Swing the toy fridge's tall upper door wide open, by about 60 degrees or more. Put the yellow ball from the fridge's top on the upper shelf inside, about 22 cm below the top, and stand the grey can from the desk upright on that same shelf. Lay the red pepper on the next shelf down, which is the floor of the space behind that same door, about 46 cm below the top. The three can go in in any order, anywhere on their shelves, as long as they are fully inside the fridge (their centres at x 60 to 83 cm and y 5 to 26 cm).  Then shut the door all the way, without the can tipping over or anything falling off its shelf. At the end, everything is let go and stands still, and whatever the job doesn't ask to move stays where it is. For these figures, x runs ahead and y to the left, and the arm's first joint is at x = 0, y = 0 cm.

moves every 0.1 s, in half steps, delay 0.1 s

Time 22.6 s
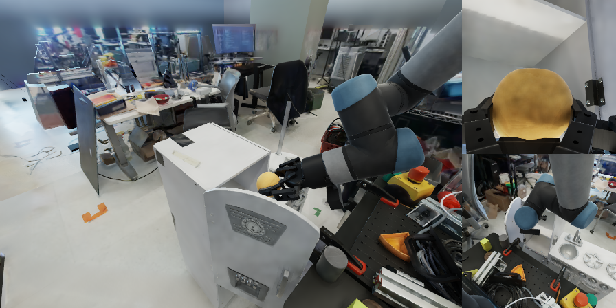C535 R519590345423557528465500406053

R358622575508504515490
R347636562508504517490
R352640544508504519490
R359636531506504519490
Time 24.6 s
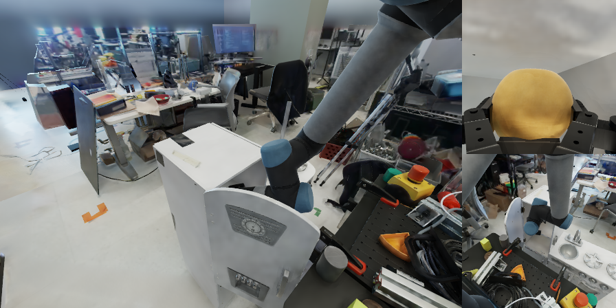C535 R484622358417544535462500408053

R479528508
R479530508
R483526506
R487524506
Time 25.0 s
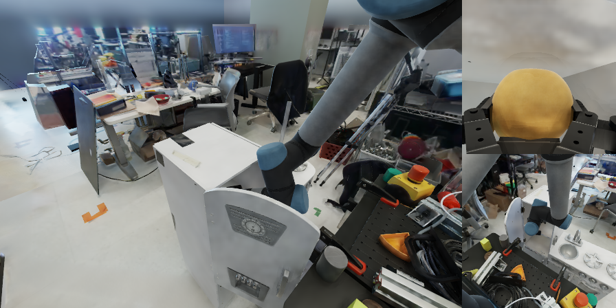C535 R482625359417544535462500408053

R489522507
R493516505
R496510503
R498506502500500500530
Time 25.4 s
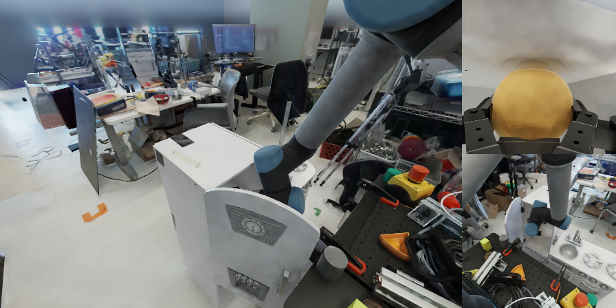C535 R480627360417544535462500408053

R498504500500500500530
R500502500500500500530
R500500498500500500530
R506490497500500500523
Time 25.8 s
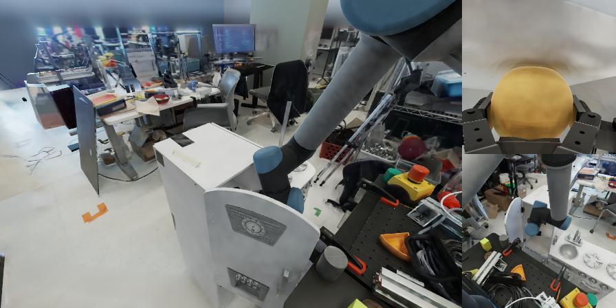C535 R480628360417544535462500408067

R513480494500500500508
R517474492
R521466491
R523460491
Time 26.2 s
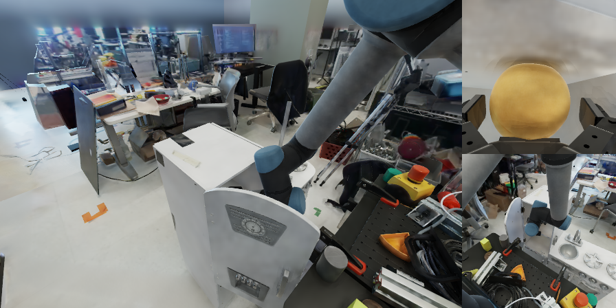C535 R481627359417544534462500408083

R523460493
R519468494
R512476497
R508484499
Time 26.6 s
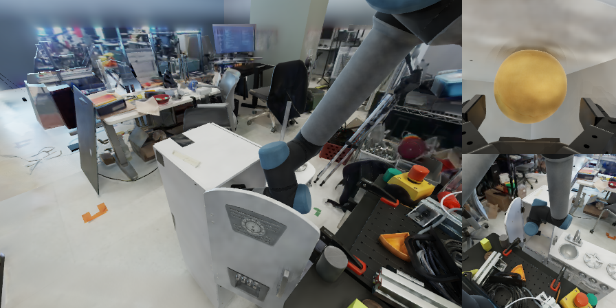C535 R483623358417544534461500408083

R504488500
R502492500
R502492500
R502494500
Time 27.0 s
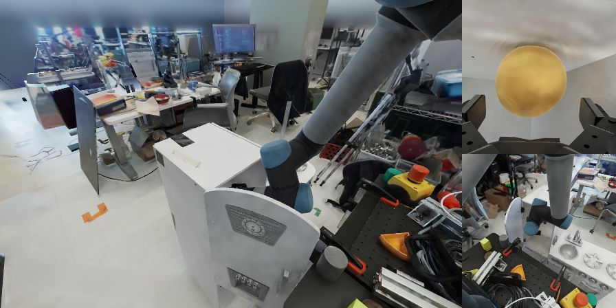C535 R484622358417544534461500408083

R502496500
hold
hold
hold
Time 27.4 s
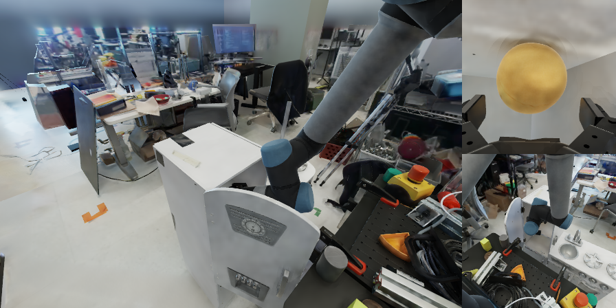C535 R484621358417544535462500408083

hold
R506494501
R526474503497506496500
R558444503491512491500
R599410498486520482500
R643380487481528475500
R685358468477536471500
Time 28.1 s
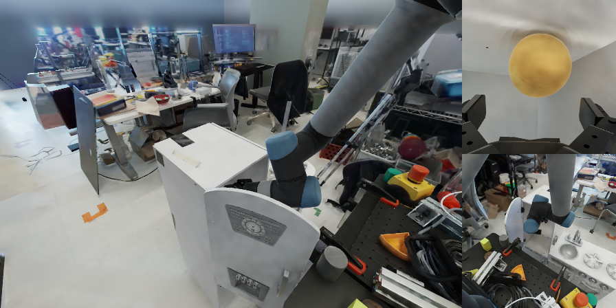C535 R490615358420548537458499409083

R723346443474540467500
R682380446479532473500
R703384422475534471500
R718392396474536467500
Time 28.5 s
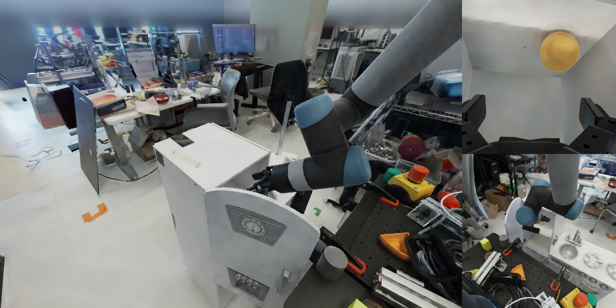C535 R513598354433561542445497417083

R676418411479530473500
R695422387477532471500
R701432369477532471500
R709440352478532469500
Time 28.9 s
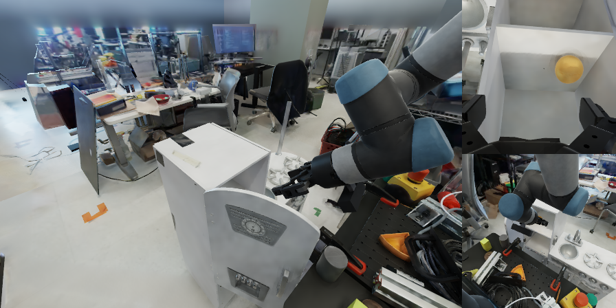C535 R536587343446572544434497425083

R666458379481526475500
R651470381483524478500
R628480395484520480500
R601486414488516484500
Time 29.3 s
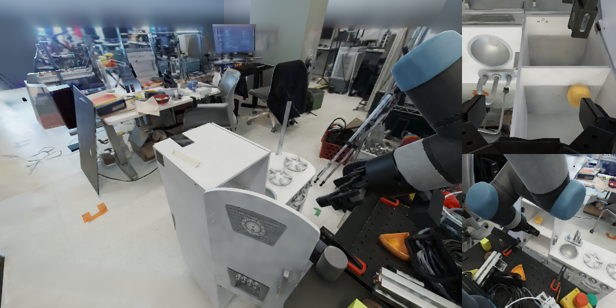C535 R558580327460581543426498433083

R570492438491512489500
R543496461495506493500
R523500479497504496500
R511500489
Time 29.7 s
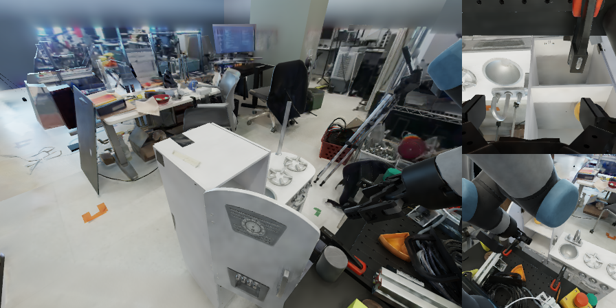C535 R567579319466584542422500437083

R507502495
R504502498
hold
hold
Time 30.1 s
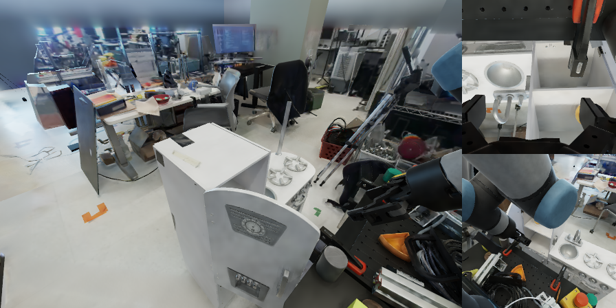C535 R568579318467585541422500438083

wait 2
R500502500
R498504496498494498500
R497510492498486496500
R496516485495476493500
R495520477493466491500
R493526471491456489500
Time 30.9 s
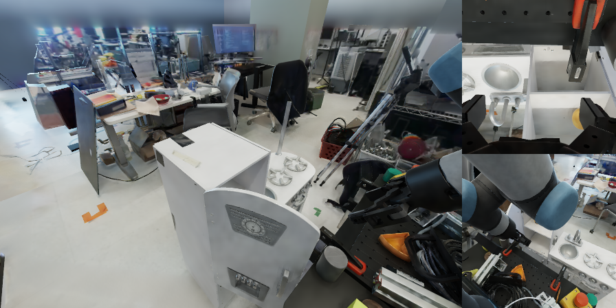C535 R568580317467586539425501434083

R490528465491446489500
R489530458491438489500
R485528456491434493500
R484526452491430495500
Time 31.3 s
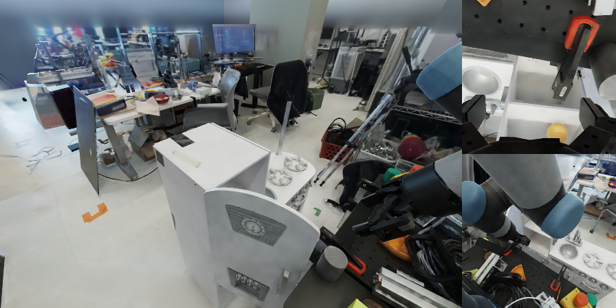C535 R567584313464589529440501420083

R480522451490426501500
R478516451491426505500
R476510453493426509500
R473504456496428514500
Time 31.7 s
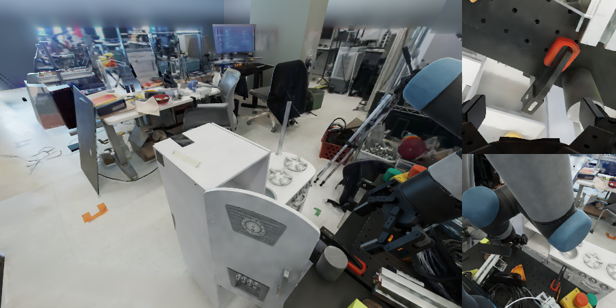C535 R565587307459590513466498406083

R470500462500430518500
R470494468501436522500
R469490474503442525500
R470486478505448527500
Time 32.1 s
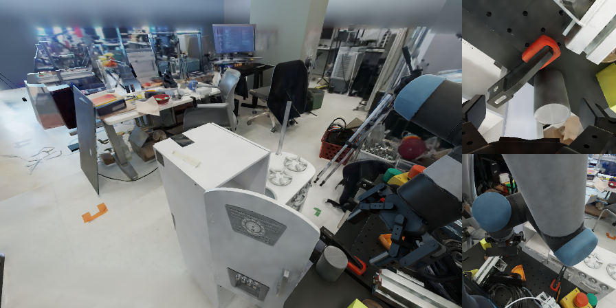C535 R562587302452588499495495400083

R474486485505454525500
R477486489505462523500
R481486492506470519500
R486490496504480515500
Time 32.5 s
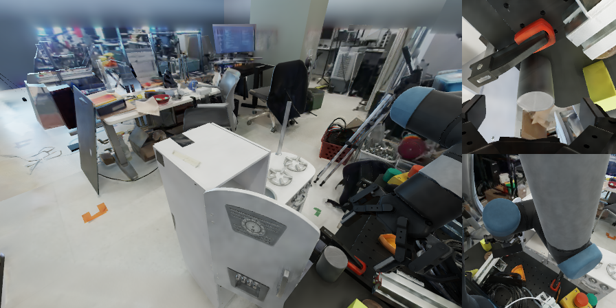C535 R560586299445583490513497401083

R490492499503486510500
R494496501501492506500
R496498502
R498498504
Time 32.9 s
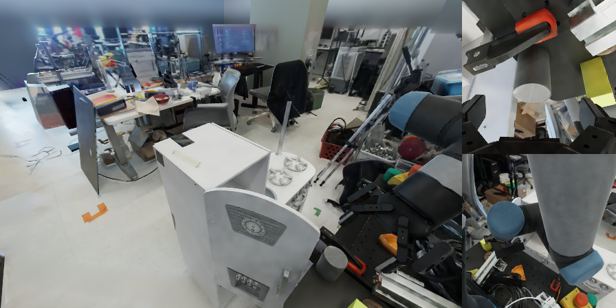C535 R558585298441580486522499402083

R498498504
R498498504
hold
hold
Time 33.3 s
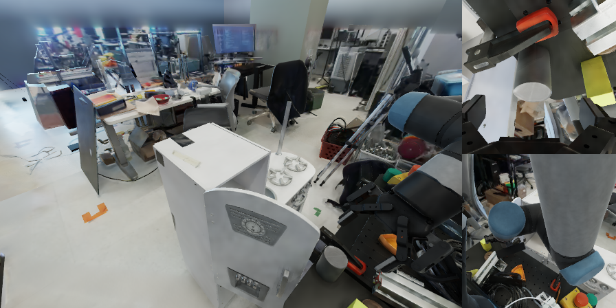C535 R558585299441579486523499403083

hold
hold
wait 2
R494510497500496500477
R488520497502490500477
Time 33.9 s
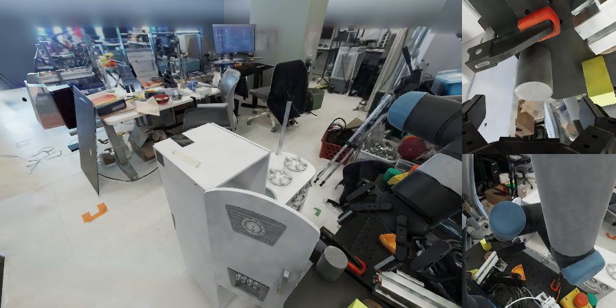C535 R558584299441579486523500403083

R486524498502490500477
R482532496500488500490
R478536495500490500492
R480532496500490500500
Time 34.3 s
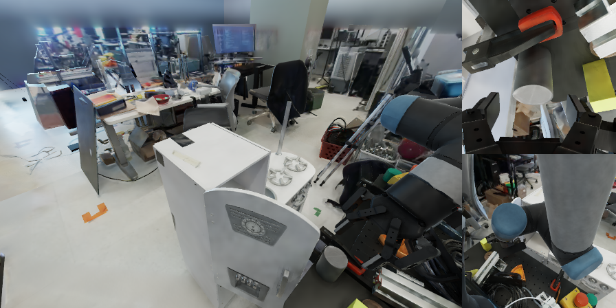C535 R556587299441579484526500404060

R476534495500494500500
R477536493
R479532493
R477534493
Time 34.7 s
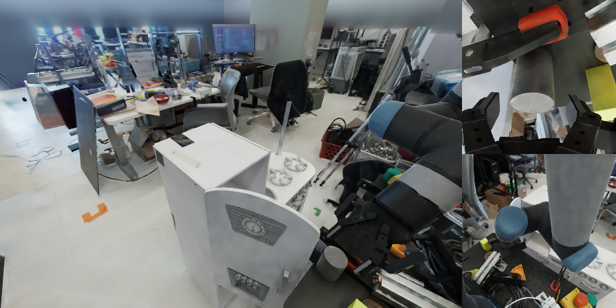C535 R553591298442579482529500404060

R475536493
R479532493
R485524494500498500460
R490516497500498500460
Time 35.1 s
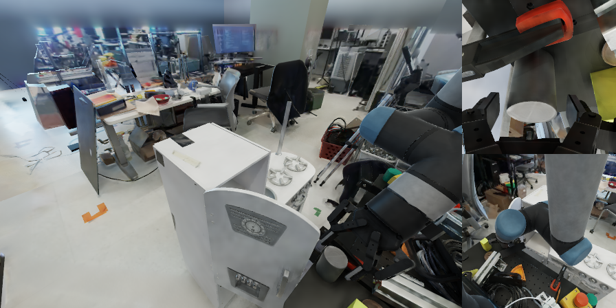C535 R551595297442579482530500404060

R494510497500498500460
R498506500
R500504500500500500460
R500502500500500498460
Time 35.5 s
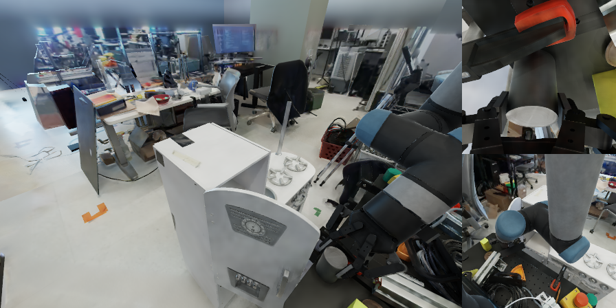C535 R550596297442579482530500405041

R502502500500500498460
R502502500500500498460
hold
hold
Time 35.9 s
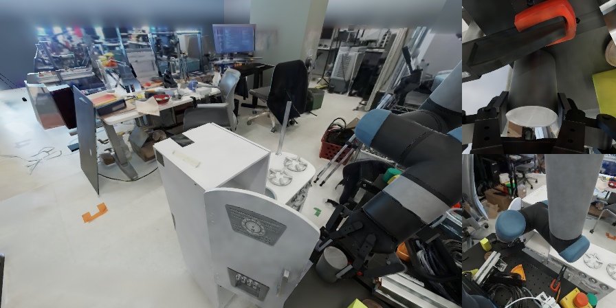C535 R550596297442579482530500405041

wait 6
R502490500
R502478500
R502468498
R505460495
R507458489
R510458485
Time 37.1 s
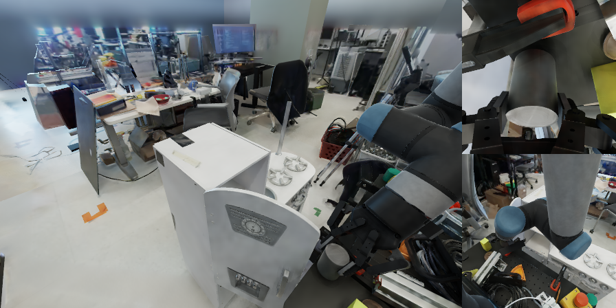C535 R550593297442580482530500405041

R513460477
R515462474
R516464472
R513474477
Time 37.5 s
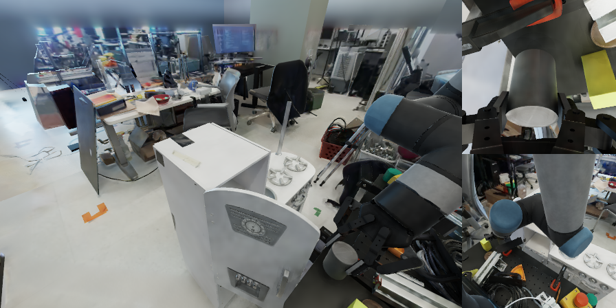C535 R551588295442580482530500405041

R510482483
R507490489
R505496495
R502498496
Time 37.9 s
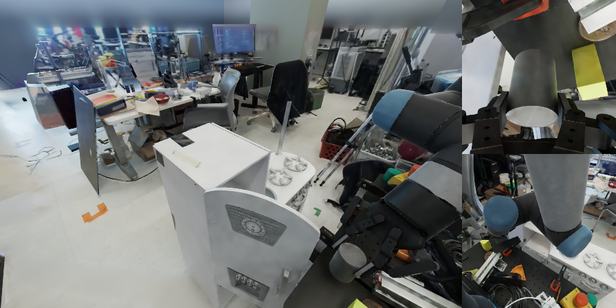C535 R552585293442580482530500405041

hold
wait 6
R502500502500502500490
R503494508498510496490
R508488515499520492490
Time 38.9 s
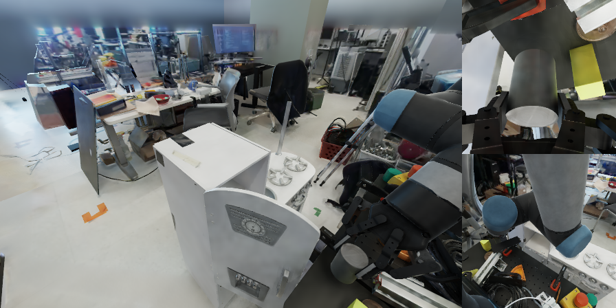C535 R552585292443580482530500405041

R511478526499534488490
R514468532500546484490
R517456538502556484490
R519448543502564486490
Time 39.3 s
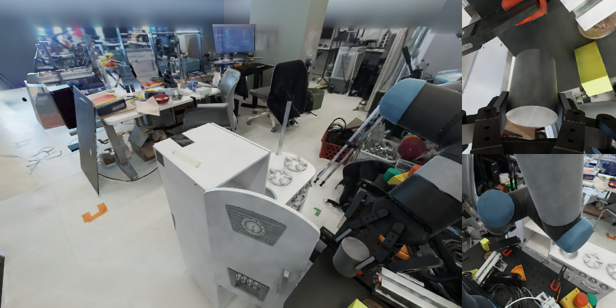C535 R553583295445582489518499402041

R521442545503570488490
R521438543503570492490
R521440539502566496490
R518446530502558500490
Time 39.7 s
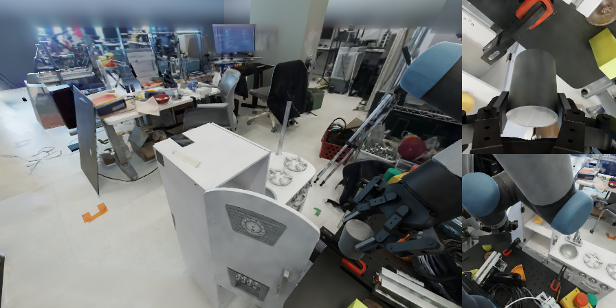C535 R556577300448585503494499400041

R513458522502544502490
R508472513502528502490
R505482507502516502490
R502490502502508500490
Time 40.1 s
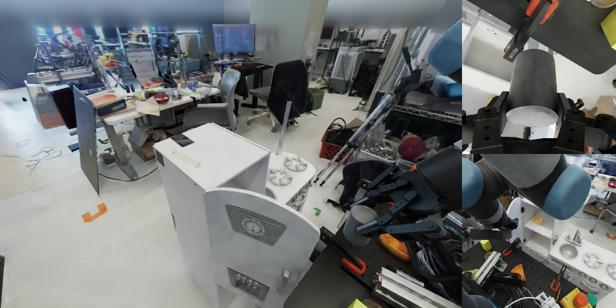C535 R558571304450585516471500404041

R500496500
hold
hold
R495500509500502500490
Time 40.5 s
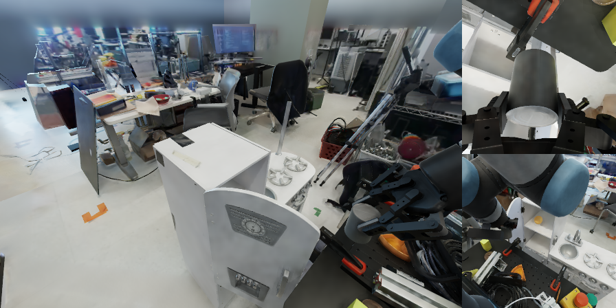C535 R558570304451585517468501405041

R486504533500506500490
R469514569500512498490
R448526609500520498490
R424546648500530496490
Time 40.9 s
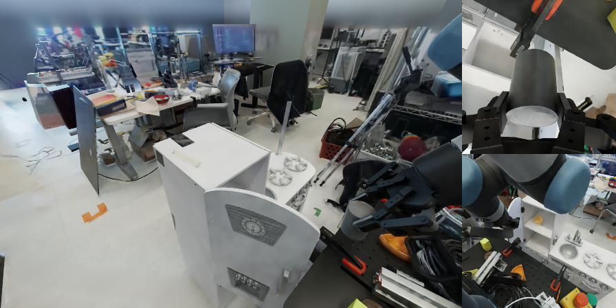C535 R557570305451585518467501406041

R398568677502538498490
R373592698504544498490
R394580656504536500490
R380600659504538502490
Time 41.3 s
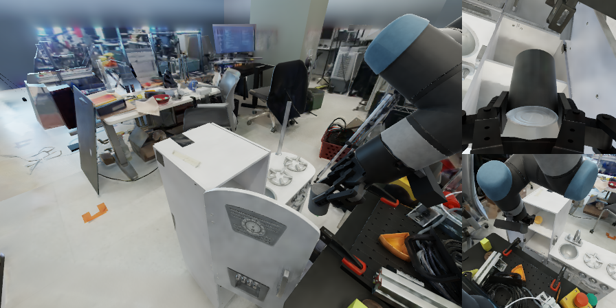C535 R546577326456586526453502412041

R368622655505540507490
R352648657505544509490
R381624620505536509490
R376636610505536509490
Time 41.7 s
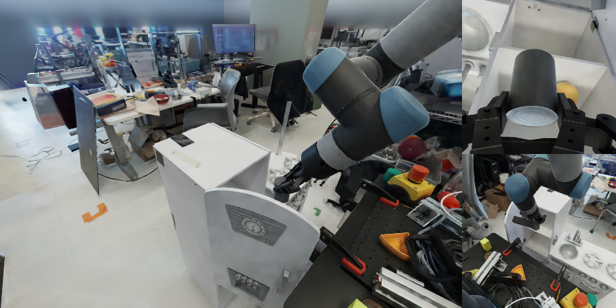C535 R533588343459585533441503420041

R380640592507536511490
R383644582506534513490
R395636568506532513490
R420610549505524511490
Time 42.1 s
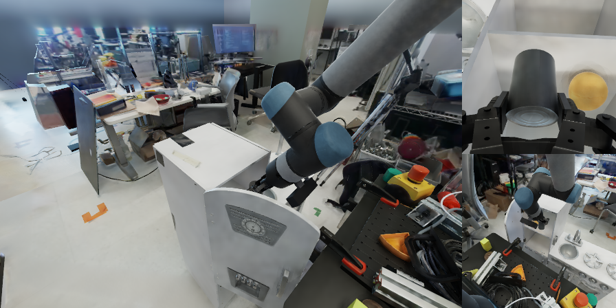C535 R516606357461582543427502431041

R448576530503516506490
R470548516502510504490
R485528508
R493516505
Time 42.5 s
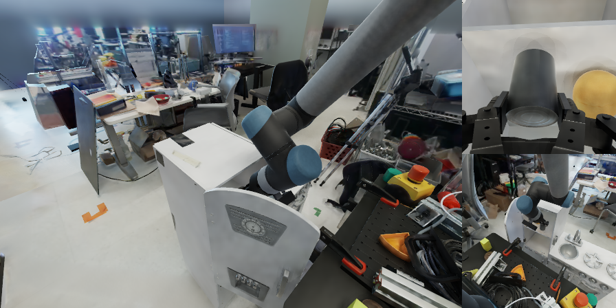C535 R509616362462580547422500437041

R498510504
R500506502
R500504502
hold
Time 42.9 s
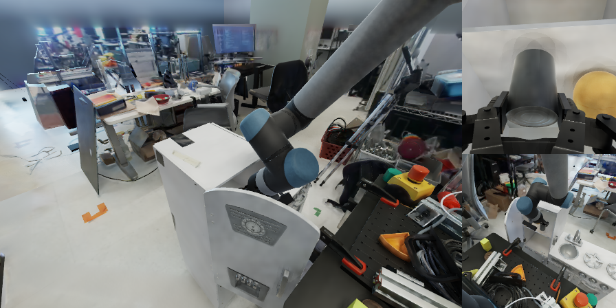C535 R508618362462579548421500438041

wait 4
R495506507
R490514513
R486520518
R488516515
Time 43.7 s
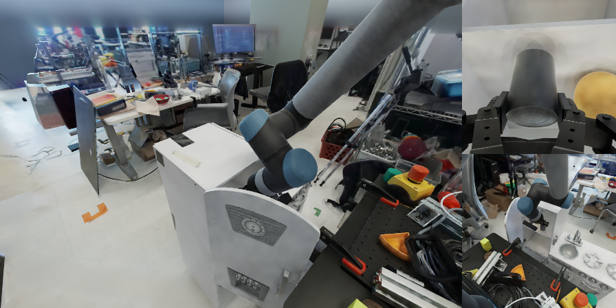C535 R507619363462579548421500438041

R488518515
R490518513
R493516511
R493516509
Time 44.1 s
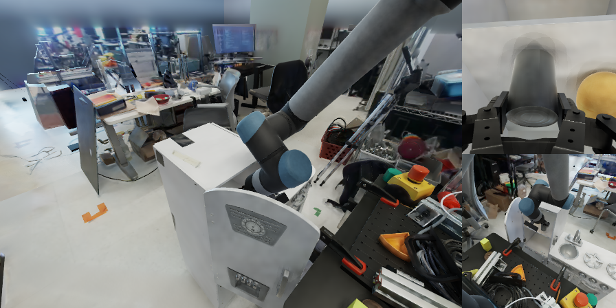C535 R506621365462579548421500438041

R493516507
R495512505
R496510503
R498506502500498500524
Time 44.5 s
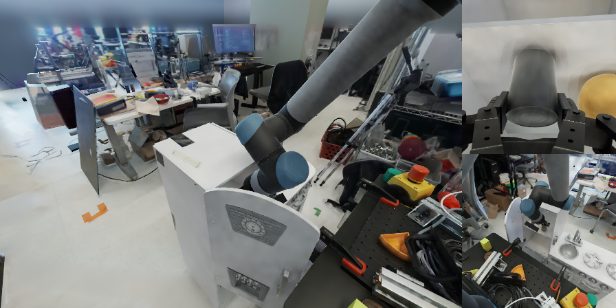C535 R505622366462579548421500438041

R498504500500498500524
R500502500500500500524
R500500500500500500524
R500500500500500500519
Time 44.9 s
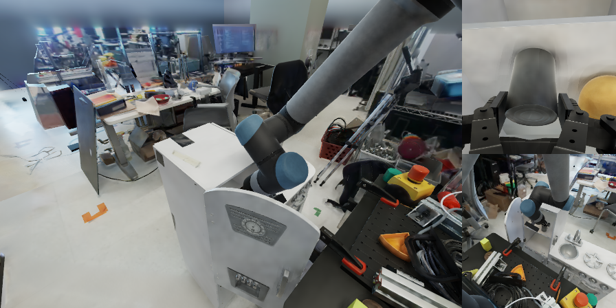C535 R505623366462580547422500438053

hold
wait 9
R505490495
R510482487
R512480485
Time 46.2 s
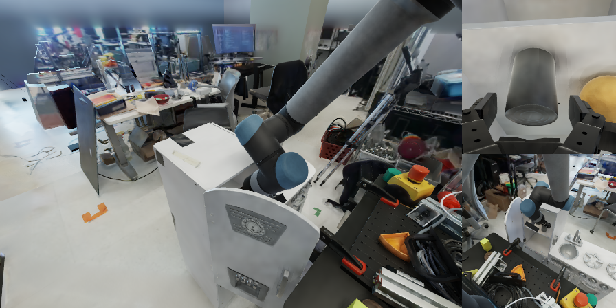C535 R505623366462580547422500438064

R515472480
R517468478
R515470480
R512478483
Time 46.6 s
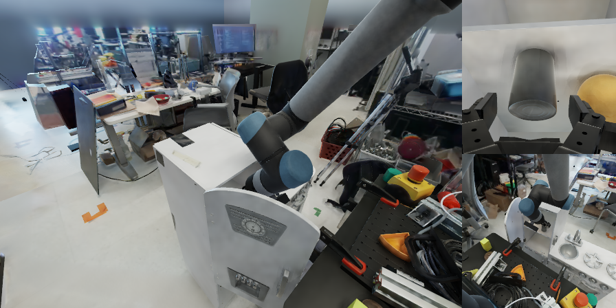C535 R506621364462580547422500438064

R507484489
R505490493
R503494494
R500494496
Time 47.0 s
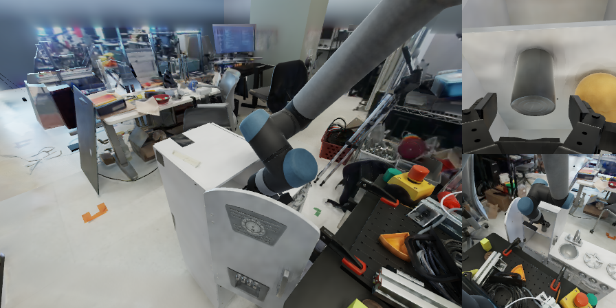C535 R508619363462580547422500438064

R500496496
R500496498
hold
hold
hold
